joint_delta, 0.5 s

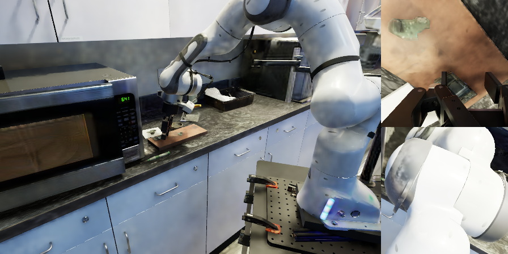R joints -39 35 15 -108 10 147 -44, 615 -240 36, 19 18 -97, -18 97 15, 52. Camera 232 610 496, 26 -87 -41, -96 -28 -1

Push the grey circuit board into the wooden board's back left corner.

R509506496507495498512499
